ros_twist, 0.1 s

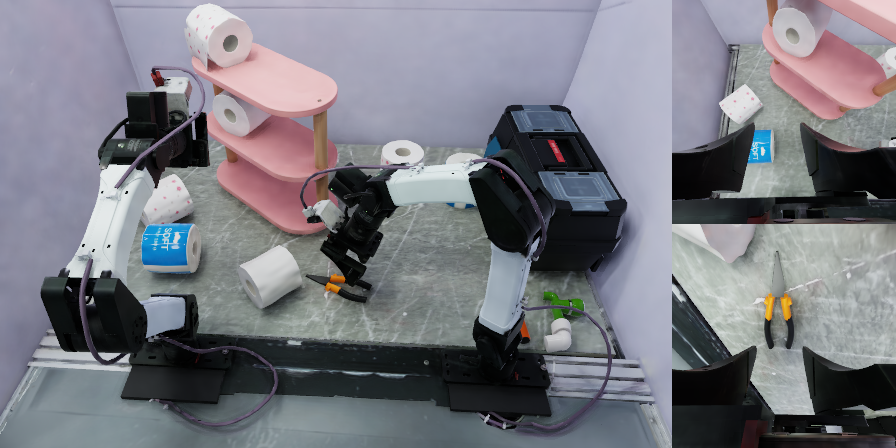R 190 -26 67, 6 36 -93, 94 -32 -6, 65. L 278 312 300, 90 2 -43, 2 -100 0, 63. Camera -520 -30 884, 72 4 -69, 6 -100 0

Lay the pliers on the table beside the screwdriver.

right_twist: {linear: {x: -0.012, y: 0.057, z: -0.006}, angular: {x: 0.00, y: 0.02, z: 0.10}}
right_gripper: {position: 0.066}
left_twist: {linear: {x: 0.000, y: 0.000, z: 0.000}, angular: {x: 0.00, y: 0.00, z: 0.00}}
left_gripper: {position: 0.064}
